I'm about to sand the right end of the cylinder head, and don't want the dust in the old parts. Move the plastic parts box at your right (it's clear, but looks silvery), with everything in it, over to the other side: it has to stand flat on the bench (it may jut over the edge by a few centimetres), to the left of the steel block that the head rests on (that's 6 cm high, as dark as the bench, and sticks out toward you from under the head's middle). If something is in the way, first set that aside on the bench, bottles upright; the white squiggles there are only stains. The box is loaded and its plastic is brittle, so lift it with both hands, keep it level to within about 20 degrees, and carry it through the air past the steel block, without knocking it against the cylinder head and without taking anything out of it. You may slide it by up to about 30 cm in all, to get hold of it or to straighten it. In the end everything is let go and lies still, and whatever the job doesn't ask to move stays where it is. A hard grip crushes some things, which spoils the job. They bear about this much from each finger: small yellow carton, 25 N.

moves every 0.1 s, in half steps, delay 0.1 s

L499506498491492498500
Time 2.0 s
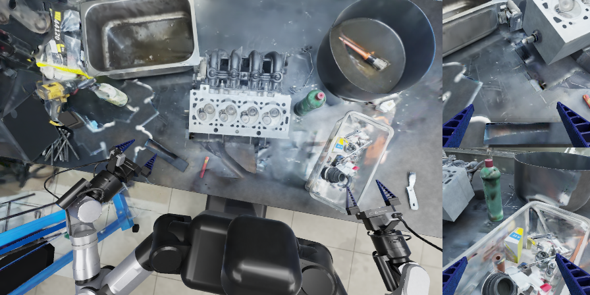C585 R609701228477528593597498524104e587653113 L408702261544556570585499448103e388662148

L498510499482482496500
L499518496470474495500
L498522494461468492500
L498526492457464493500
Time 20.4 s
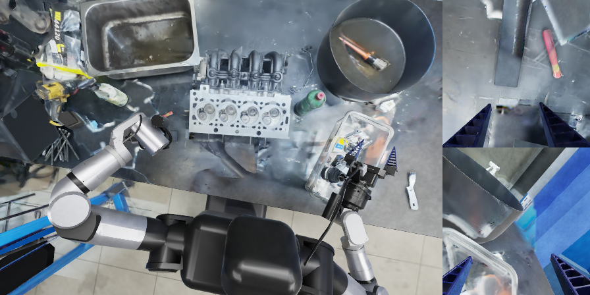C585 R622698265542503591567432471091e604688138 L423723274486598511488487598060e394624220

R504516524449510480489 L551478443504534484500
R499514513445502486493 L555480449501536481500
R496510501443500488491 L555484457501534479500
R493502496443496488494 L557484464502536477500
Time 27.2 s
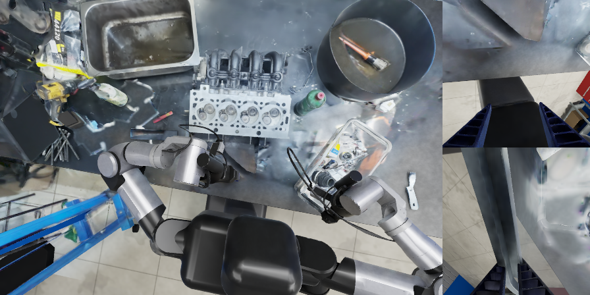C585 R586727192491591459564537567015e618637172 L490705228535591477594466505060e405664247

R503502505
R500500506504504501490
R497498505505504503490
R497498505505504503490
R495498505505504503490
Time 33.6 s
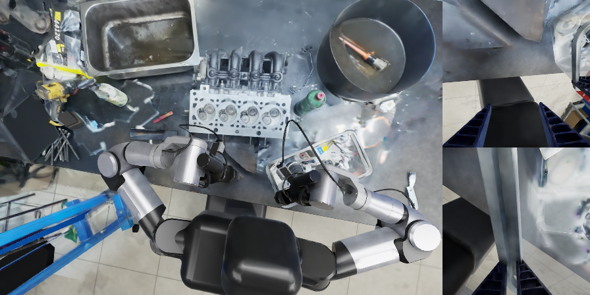C585 R539726207470592474588537530012e615660201 L490705228535591477594466505060e405664247

R495500503
R495500503
R495500503
R495500503
R495500503
hold
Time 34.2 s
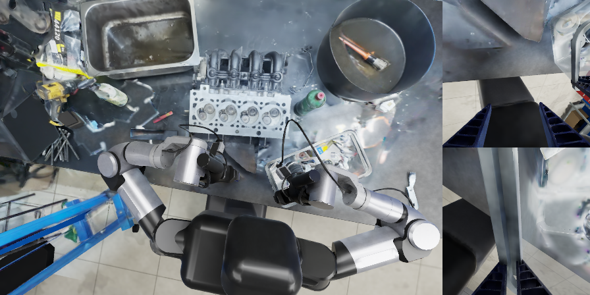C585 R538726208470592475588537530012e615661201 L490705228535591477594466505060e405664247

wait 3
R500502500
R500506500
R500504500500500500535
R502502499500500500535
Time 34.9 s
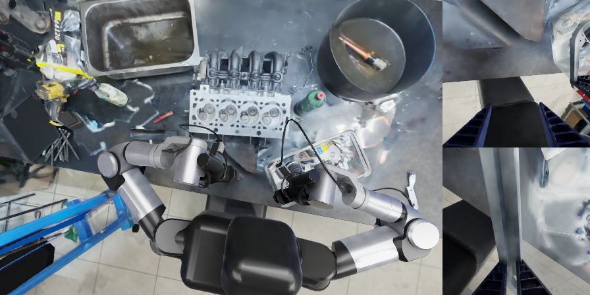C585 R538726208469592475588538530016e615661201 L490705228535591477594466505060e405664247

R504502499499500498526
R506502498501500498507
R506502500
R504502501
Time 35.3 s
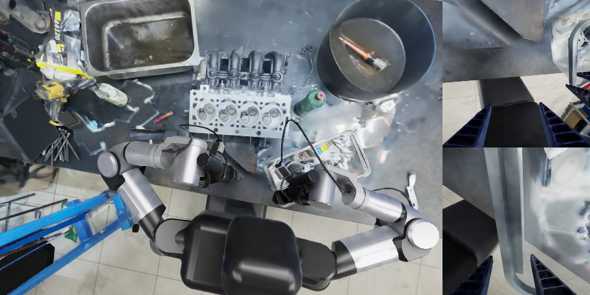C585 R537726208469592475587538530045e615661201 L490705228535591477594466505060e405664247

hold
R510480506
R515458511
R523436525
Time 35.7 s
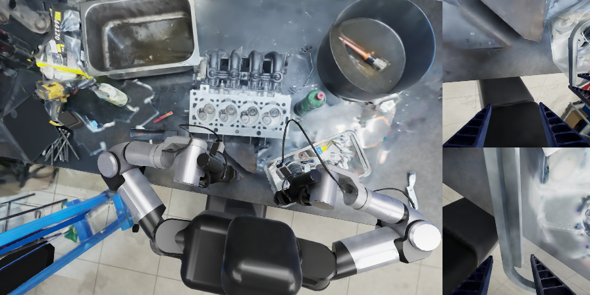C585 R539723208469592474588538530045e615659200 L490705228535591477594466505060e405664247

R530426529
R561444550 Le493488496
R588466568504500499500 Le493488496
R606478574504502499505 L510500497497498503500
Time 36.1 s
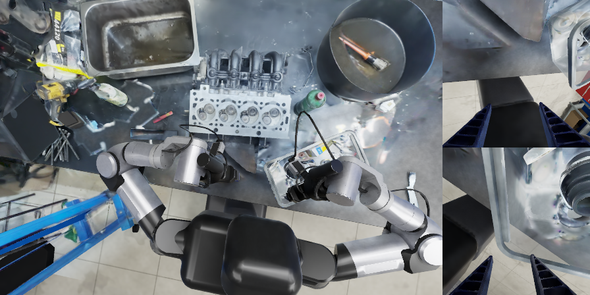C585 R549711216470592475587537532045e617653197 L490705228535591477594465505060e406663248

R612484574504504499505 L521500494495496505500
R620488572504506501507 L537500492494492508500
R622490570505504505505 L551500489494490510500
R622494565504504509508 L564506485494484508500
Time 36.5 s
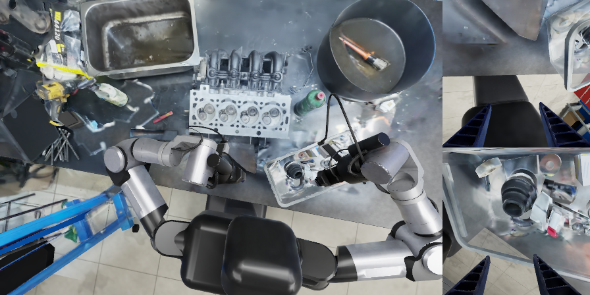C585 R573708231469593478587537533053e618651193 L496705227532591475595470511060e413663251

R620498564505504511506 L575512485493480506500
R619506562509506512505 L579518486496478501500
R621506561513508511500 L582522489501476496500
R619504554519510508500 L573522485509478494500
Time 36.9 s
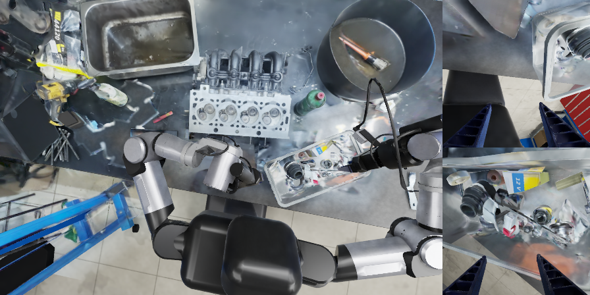C585 R599708244461591484583542536060e616650196 L512708224534591477592473528060e427662257

R616500550525512502500 L563520481513482495500
R596504543527512499500 L547522482511490495500
R577506536525512500500 L535526485510494497500
R546518525516508498500 L522526490506496498500
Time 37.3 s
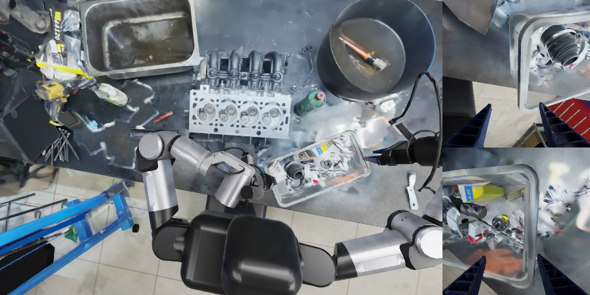C585 R621709253459591503585537538061e614650202 L525712221540591489586466537060e438662258

R517526518510506499500 L513524493e516518500
R502518508 L503516497e508516500
R502504499 L499508498
L499504502
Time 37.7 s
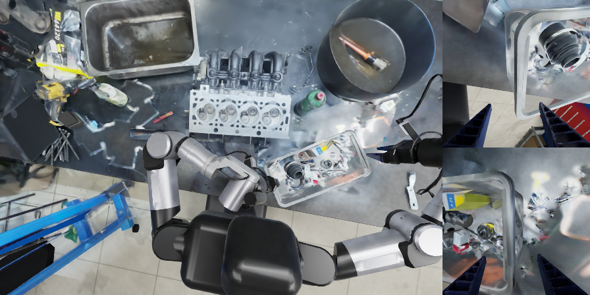C585 R625713256459591510586535537061e614652202 L528715220541591490586465537060e441665259

L499504502
L497504503
L496502501
L498500501
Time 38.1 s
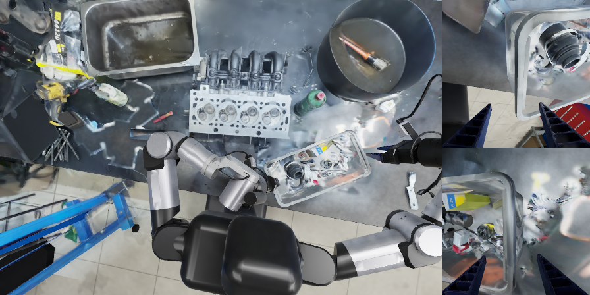C585 R625713256459591510586535537061e614652202 L528716220541591491586465538060e441665259

hold
hold
R494514502498500499500 L513518501502502499500
R488526503495500497500 L523536502504502499500
R484536502493498498500 L527552499
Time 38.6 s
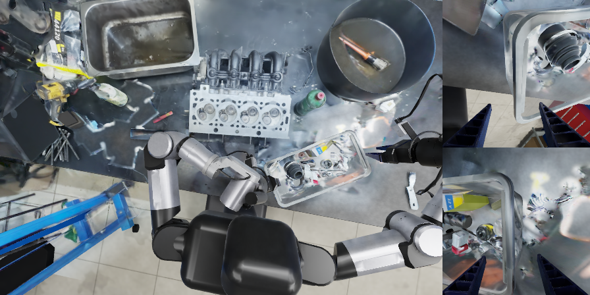C585 R624714257460591510587534537061e615652201 L530718220541591492586464536060e442666258

R484542500493496498500 L528558495
R479554497491498496500 L521550494
R476564496489498497500 L515540496
R478554495491496498500 L510522499
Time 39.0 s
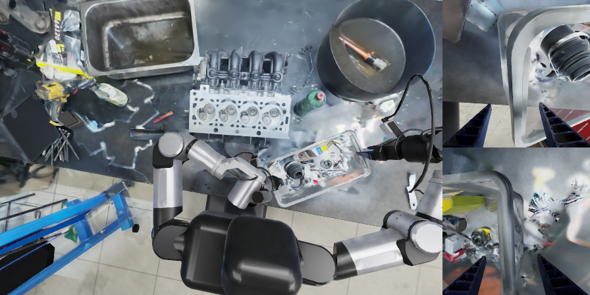C585 R620724257462592505587534536061e615655202 L535728220541591492586464536060e447672258

R485538498493498498500 L502508499e503516497
R493520498496498499460 L502500501500500500460e501512498
R496508499498498501460 L502498501500500500460
R501502498499500498460 L502500501500500500460
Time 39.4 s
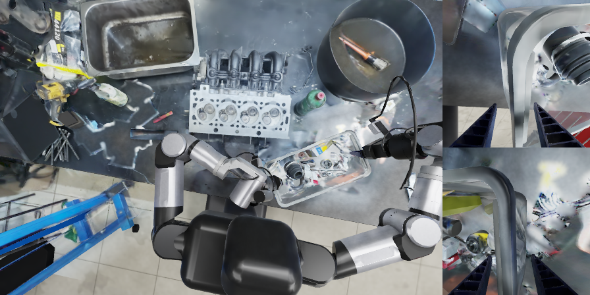C585 R618730257462593501587535536038e614658203 L535730220541591492586464536038e448674257

R501502498499500498471 L501500502500500500471
R501502498500500500486 L500500500500500500485
R501502498500500500487 L499500498500500500489
R501502498500500500487 L500500500500500500489
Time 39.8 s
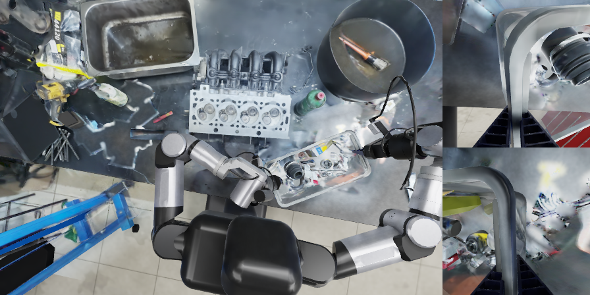C585 R618730257463593501587534536014e614658203 L536730220541591492586464536012e448674257

R501502498498500501487 L498500501500500500489
hold
hold
hold
hold
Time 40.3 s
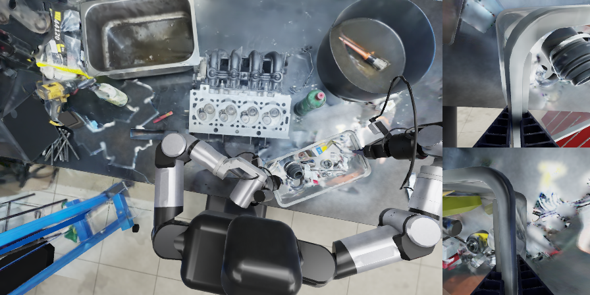C585 R618730257462593501587535536014e614658203 L536730220541591492586464536012e448674257

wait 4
R501498498 L499496498
R501494498 L499494498
R501484498 L498484501
R501476498 L500476500
R504466491501504498490 L497468505502504499490
R504462482499508498490 L493464506502508499490
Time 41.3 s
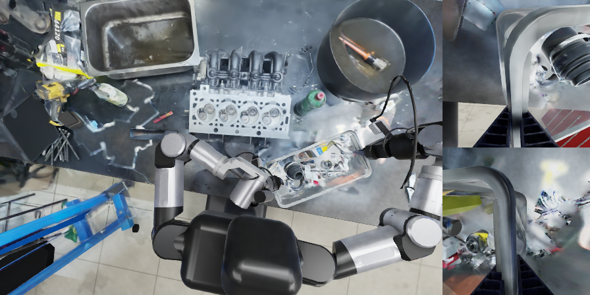C585 R617728256463593500587535535014e614657202 L535727220541591491587465536011e447672258

R505460470499512498490 L487460514501514498490
R504458460498516499490 L484458517502518499490
R503454450498520499490 L483456521502520499490
R501456442497522497490 L479456522500524500490e482490501
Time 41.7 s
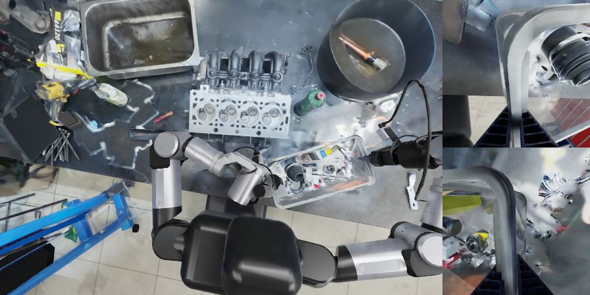C585 R618720249463593502590535525014e617650193 L532719222540591487590464525011e445668258

R498456436495524497490 L479458524499524498490e485494500
R495458435496524499490 L481458523499524498490
R492462438496522499490 L486460524500524500490
R492466438496522499490 L488462524500522500490
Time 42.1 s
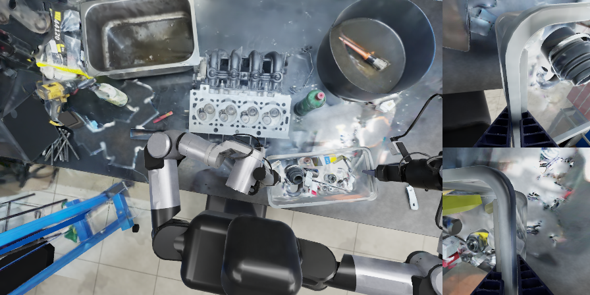C585 R617711236465593506593535507014e618640177 L527711226536591479593464507011e442666259

R492472444496518499490 L492468523502518499490
R491474451496516499490 L493472522501516498490
R491482465496512501490 L496478516499512498490
R494488477498508501490 L499484511500508500490
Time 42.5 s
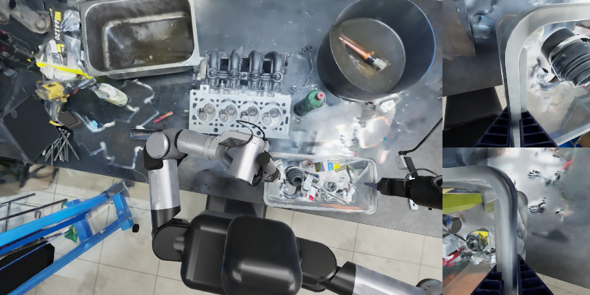C585 R615706226466594508594535493014e615632166 L525706229533591474593464494011e442664259

R497494488 L502490506
R499496496 L503494503
L502496501
L502496501
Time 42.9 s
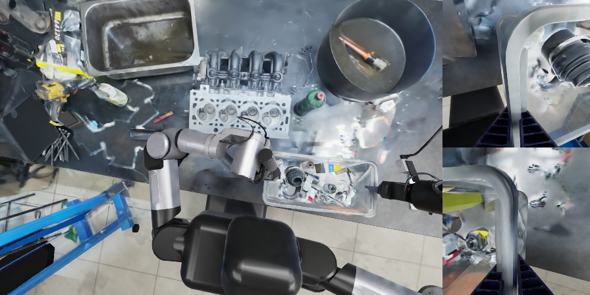C585 R615705224466594508593535491014e614630164 L525705230532591473593465491011e442663259

L502496501
L502496501
L502496501
L502496501
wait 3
R481500492500502500490 L485500500499502498490
R463502487500504500490 L469500500499504498490
R450504482501504502490 L456502499500506500490
R447504481501506502490 L452502500500506500490
R427504480498506501490 L434504501500506500490
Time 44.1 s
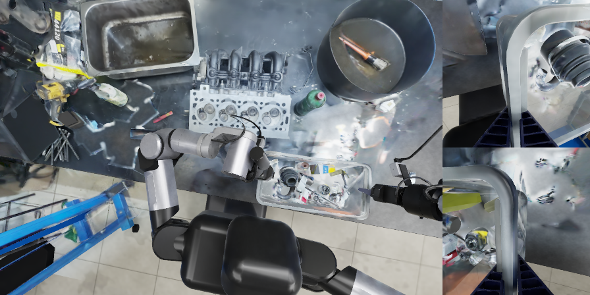C585 R608705221467594510593534487014e611626159 L518704231532591472593464488011e436664258

R410506480498506501490 L416506501500508500490e417494484
R398506487 L404506504500506500490e403490476
R393504495502502501490 L400508505
R392504505e488482503 L396508506
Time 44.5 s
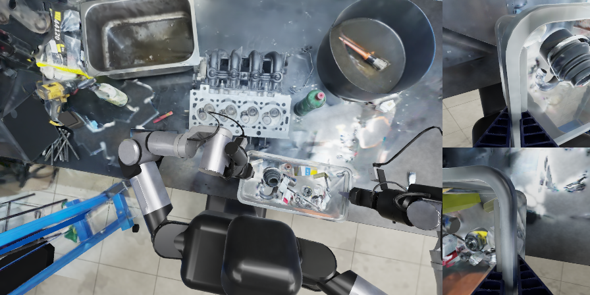C585 R589706218467594510592534482013e607622154 L500705232531591471592464483011e419663254

R392504514501496502490e500490523 L396506504
R393504520500494500490 L396506504
R394504521500492500490 L396508504499496502490
R394504521502492501490 L396506506498494501490e410458408
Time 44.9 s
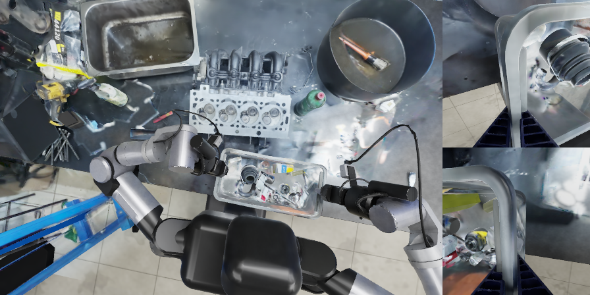C585 R568707221468594510592534482013e609623159 L478705234531591472592464484011e398660241

R392504522503492503490 L394506505498494501490e420444399
R393502524502492501490 L396506504499494502490
R392500522502492501490 L395508503497494503490
R391496524505492503490 L394508505497492503490
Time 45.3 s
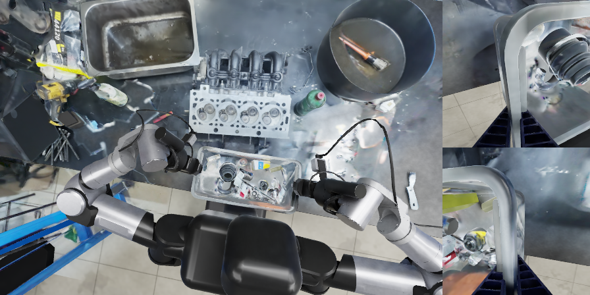C585 R546708225468594508593533484012e617641182 L457706235532591473592463485012e384648221

R389498525503492503490e452578655 L391508504497492503490
R388500523503492503490e432556644 L391508502495490503490
R387500519501492504490 L391508502495488503490
R390498521501494504490 L393506501496492501490
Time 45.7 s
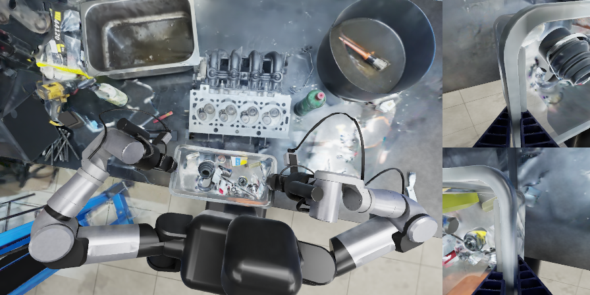C585 R525709229468594508594533488013e608657213 L435707237532591474592464487012e387623203

R390498521501494504490 L393504501496492501490
R390500521502494501490 L392504499496492501490e510484491
R389500519 L392504499498492501490e508490498
R389502517501496502490 L392504497496492501490
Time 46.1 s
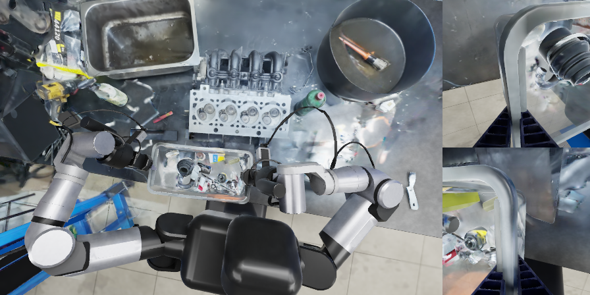C585 R503709233467594507594533491013e588659231 L413708238533591475593464490011e389619200

R389502517501496502490e396506544 L392504497496492501490
R392500514 L396506496496492501490
R395500509501498504490 L397504494496494501490
R406502504 L409506493
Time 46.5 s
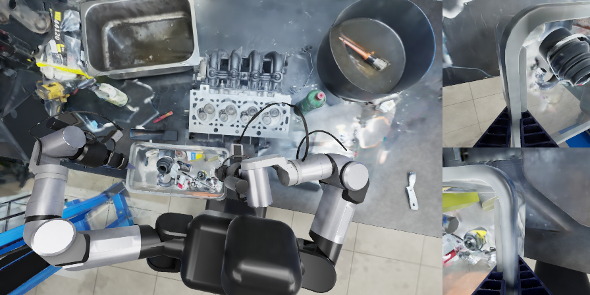C585 R482710235467594507594533493013e567659240 L391708239534591475593464492012e387623202

R417504497 L421508492496498501490
R441518495501502502490 L444524492
R457532495 L461536494e492522519
R477552498 L479556491e494520516
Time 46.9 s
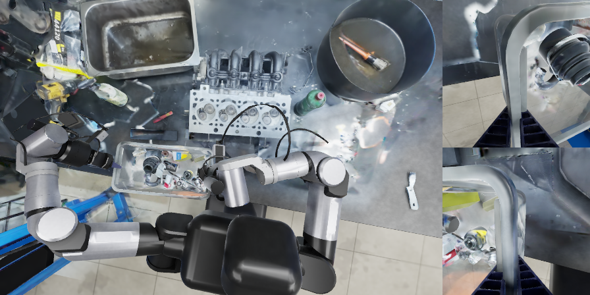C585 R468713235467594507594533492013e554659242 L378712239534591475593463492011e383630206

R487568499 L491568490
R493566498 L497568488
R495558495 L496558486
R495544495 L497544488
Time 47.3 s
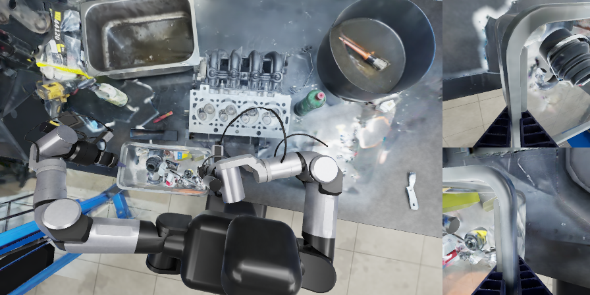C585 R466726235467594508594534492013e553665242 L376725240534591476593464493011e382635208

R495534495 L497534488
R493520498 L497518488
R499514502 L501508489
R500500500 L500500500500500500490
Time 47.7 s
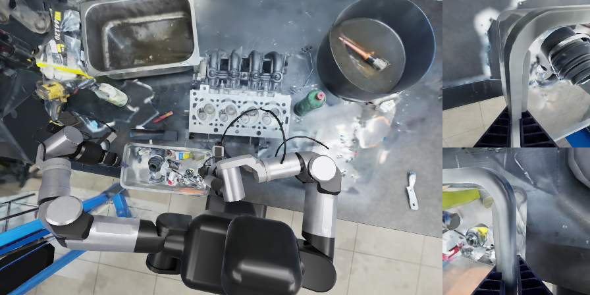C585 R466730235467594507594534492013e554668241 L376729240534591475593463492011e381638209

R500500500
R496494501 L498500499
R498492499 L497500497
R496492499 L495502495
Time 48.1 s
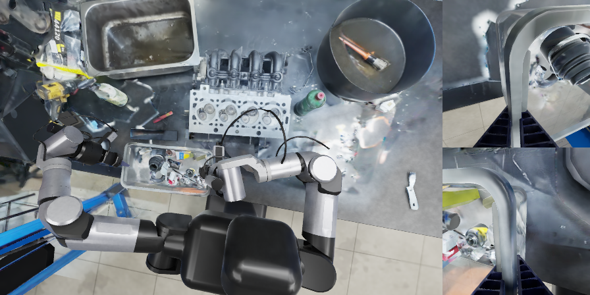C585 R467729235467594507594534492013e554668241 L377729240534591476592463492011e381638209

R494496500 L495502495
R494496500 L495500495
R494496500 L494500493
R494498500 L494504493
R494502500 L494506493
R494502500 L494506493
R494500500 L494506493
R494500500 L494506493
R494500500 L494506493
R494500500 L494506493
R496498499 L494506493
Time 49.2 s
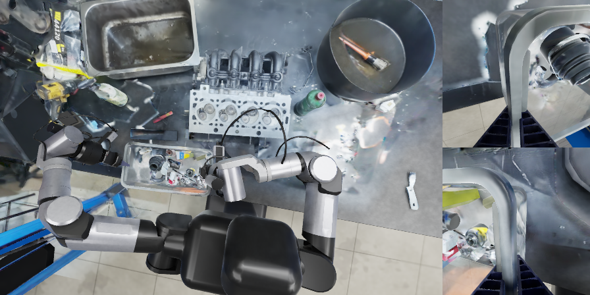C585 R467729235467594507594534492013e554668241 L377729240534591476592463492011e381638209

R496498499 L494506493
R496498499 L494506493
L496506493
R498498499500500500540 L496506493498498501540
R498498499500500500540 L496506493498498501540
R504502501499500496531 L497504488496500501534
R509506502499502496512 L498502492498500501515
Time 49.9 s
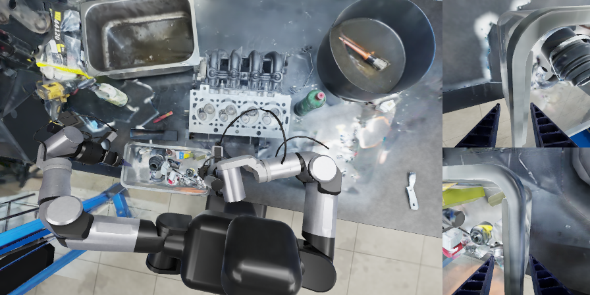C585 R465729234465593507593535493047e554668241 L376730240534591476593463492044e381638209

R507504502 L500502494
R506504500
R504504501
hold
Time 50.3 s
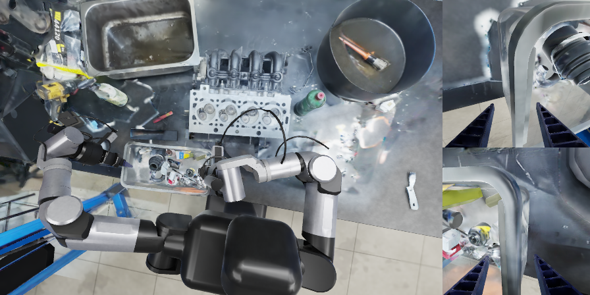C585 R466729235466594507594534492053e554668241 L376730240534591476593463492053e381638209

R506490498 L497488503
R510478497 L491478506
R512456499 L483460515
R516444498 L480448520
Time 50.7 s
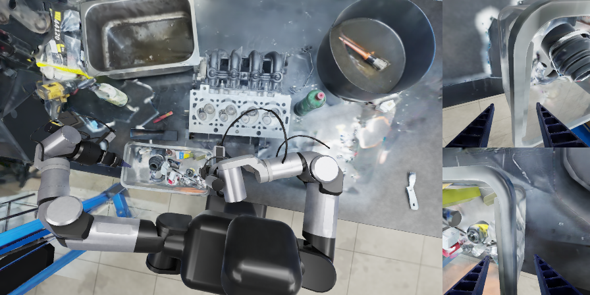C585 R468726234467594506594533492053e555666241 L375727240534591475593463493053e381638209

R516440500 L479444522
R516442498 L481446522
R510456499 L486462516
R504472501 L493478512
